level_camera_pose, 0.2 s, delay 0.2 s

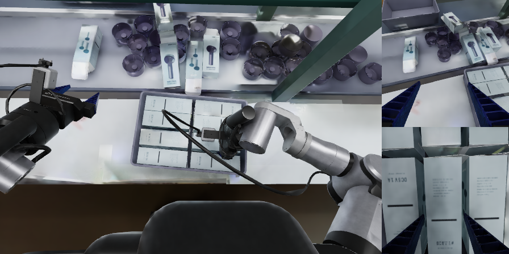R 129 803 149, -28 96 3, 9 0 100, 70. L -283 575 250, 21 61 76, 97 0 -26, 85. Camera 884, 3 97 25, 100 -3 0
R532701287472596503509500600070 L429644312521561576597500474085

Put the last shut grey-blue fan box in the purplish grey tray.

R532700287472596503509500600064
